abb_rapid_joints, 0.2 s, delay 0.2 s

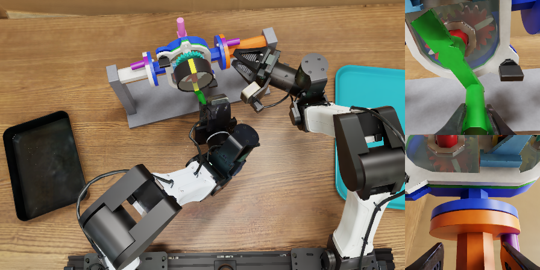R joints 9 120 59 61 -52 -90, 475 -35 188, 48 88 1, -1 0 100, 46. L joints -48 106 46 28 -62 -21, 374 48 135, 92 28 -26, 25 -96 -15, 15. Camera 30 42 908, 33 2 -94, -2 -100 -2
T_ROB_R: MoveAbsJ [8.9,120.2,58.7,60.7,-52.0,-90.2], vmax, fine, tool0;
T_ROB_R: g_MoveTo 46.3;
T_ROB_L: MoveAbsJ [-48.3,106.0,45.7,28.0,-62.3,-20.5], vmax, fine, tool0;
T_ROB_L: g_MoveTo 15.5;

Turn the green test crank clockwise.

T_ROB_R: g_MoveTo 45.4;
T_ROB_L: MoveAbsJ [-48.6,107.1,47.4,35.5,-61.3,-20.7], vmax, fine, tool0;
T_ROB_L: g_MoveTo 9.1;
